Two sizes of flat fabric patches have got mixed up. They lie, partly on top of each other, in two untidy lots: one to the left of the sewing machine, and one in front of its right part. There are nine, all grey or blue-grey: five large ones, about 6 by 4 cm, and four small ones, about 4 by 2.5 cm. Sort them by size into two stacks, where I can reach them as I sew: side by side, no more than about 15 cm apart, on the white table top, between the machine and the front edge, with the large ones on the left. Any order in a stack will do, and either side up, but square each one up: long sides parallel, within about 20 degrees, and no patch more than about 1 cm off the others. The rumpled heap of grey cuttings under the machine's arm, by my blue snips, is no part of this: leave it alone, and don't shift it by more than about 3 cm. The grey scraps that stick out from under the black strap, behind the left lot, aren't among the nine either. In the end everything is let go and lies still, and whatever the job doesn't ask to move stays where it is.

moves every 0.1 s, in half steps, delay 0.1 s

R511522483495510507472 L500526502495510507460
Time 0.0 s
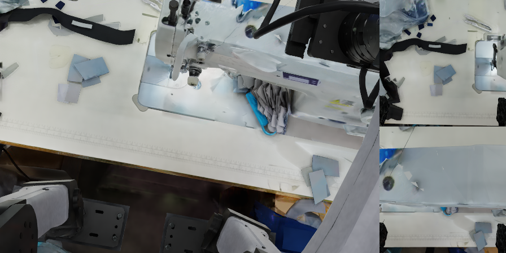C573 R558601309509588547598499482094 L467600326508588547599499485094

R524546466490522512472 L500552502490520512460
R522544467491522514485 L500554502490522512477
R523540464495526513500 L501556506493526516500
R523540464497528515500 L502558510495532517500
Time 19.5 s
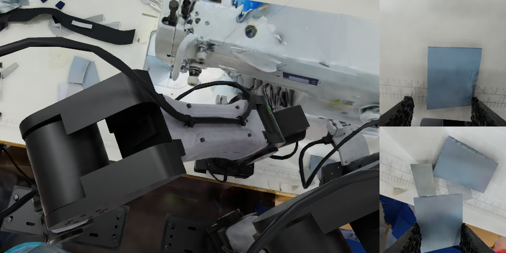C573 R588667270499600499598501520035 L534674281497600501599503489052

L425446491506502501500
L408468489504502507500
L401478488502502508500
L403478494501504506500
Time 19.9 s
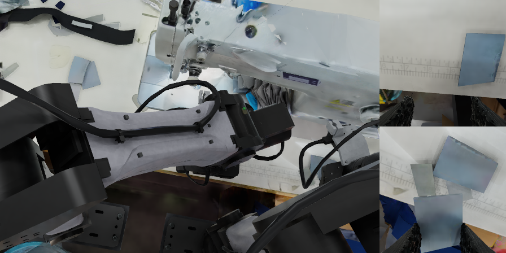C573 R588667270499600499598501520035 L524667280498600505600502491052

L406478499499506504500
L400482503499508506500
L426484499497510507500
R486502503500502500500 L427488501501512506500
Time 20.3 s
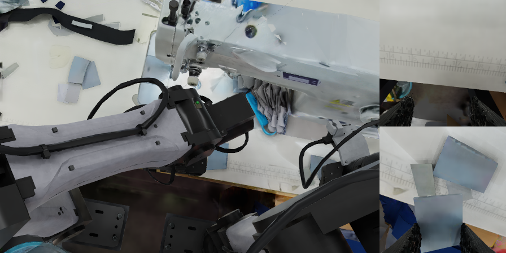C573 R588667270499600499598501520035 L511665281497600505600503493052

R473502508500506500500 L422490508503512504500
R461504508500508500500 L409492513505510503500
R441506510498514502500 L416484526507512503500
R425508514498518502500 L426484538507516503500
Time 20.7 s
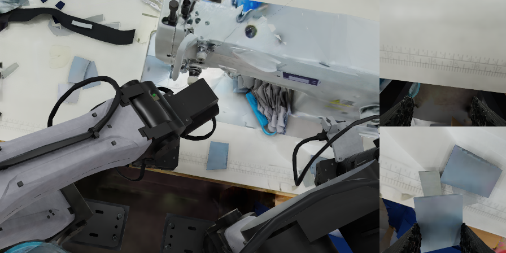C573 R584667271501600500598499519035 L499665283497600507600504494052

R419508515498522502500 L435484550507516503500
R419510511497524505500 L443486557507518503500
R428510507497526505500 L452486565507520503500
R431512502495526507500 L463484575508520500500
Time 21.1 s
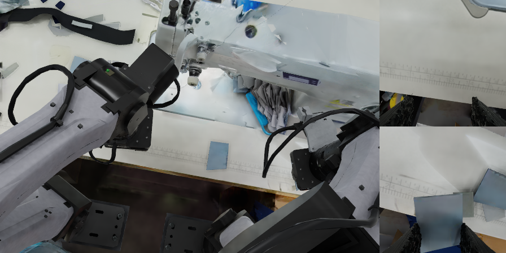C573 R573667275502600502599497514035 L488664291495599509600505496052

R446510495493522508500 L480484570508520500500
R452510494493520508500 L487480583512518498500
R453510491493520508500 L487478593513518495500
R449510490493518506500 L481480602513514495500
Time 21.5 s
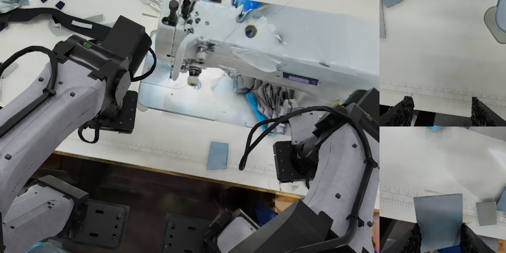C573 R566668278502600502600497506035 L481664299493599508599508493052

R449510490493516506500 L475482603513514495500
R451510490491516506500 L472482602513516493500
R455510489491516506500 L468482601513516493500
R459510488491516506500 L469482594512516491500
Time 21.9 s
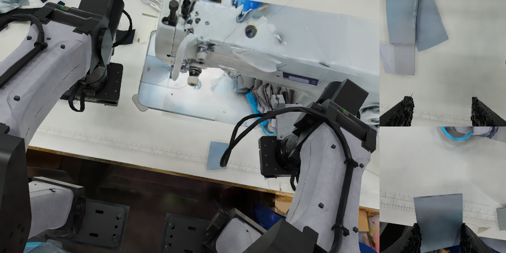C573 R560668280502600503600498501035 L474664311492599508599509494052

R464510485491514506500 L475484585512518489500
R468510484491514506500 L483484573512516487500
R472510483491512504500 L489484564512516487500
R474510483491510504500 L495484556512514487500
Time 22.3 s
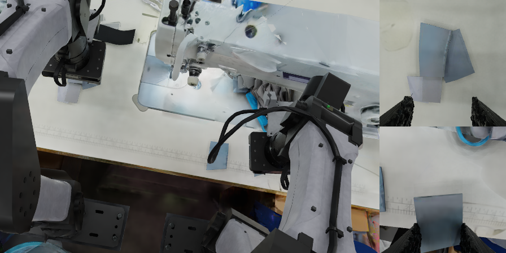C573 R556668281502600503600498497035 L467665321493599509599507492052

R480508482491508504500 L500484549510514490500
R482508481491506504500 L505490542510512490500
R482508481491506504500 L506494540510510490500
R480510482491504504500 L507498535510510490500
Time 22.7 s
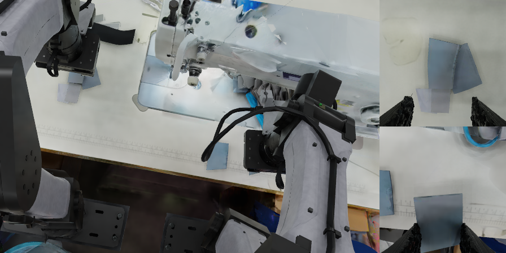C573 R554669281502600503600499494035 L465665324495599509599506489052

R480510482491506504500 L508498537510508490500
R480510482491506504500 L508500537512508489500
R482508483493504504500 L507498535512508489500
R486508482493504504500 L509494531510508490500
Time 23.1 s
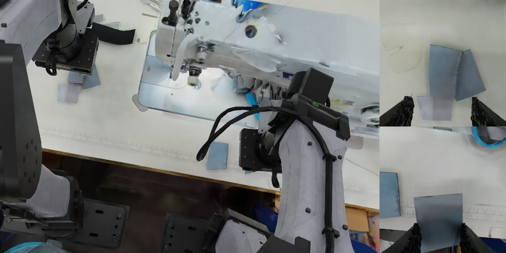C573 R552669282501600502600499492035 L464667326497600509599504488052

R490508482492502502500 L512492526508508490500
R492508481492502502500 L513490522509506492500
R492508481492502502500 L511488524509506492500
R494508481492502502500 L511488524509506492500
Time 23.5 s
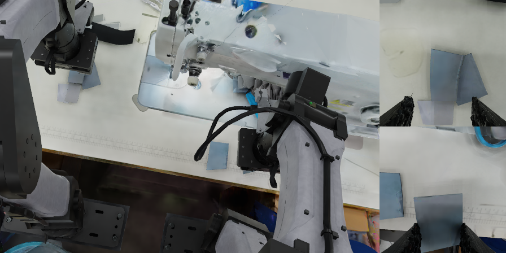C573 R551669281501600502600499491035 L464668326498599510599503487052

R494506483492500502500 L508488521509506494500
R496504489494500501500 L506490517507504494500
R498502492 L504494511
R499502494 L502494508
